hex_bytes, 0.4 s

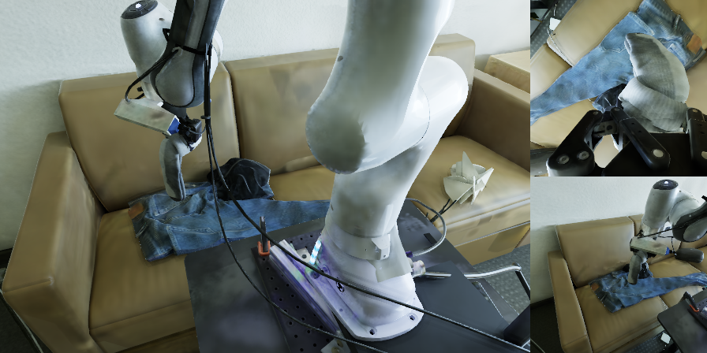R -215 489 711, 1 98 21, -91 -8 41, 59. Camera 918, 0 65 76, 100 0 0

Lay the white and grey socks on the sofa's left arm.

A549BE74A78B7F9676CA0
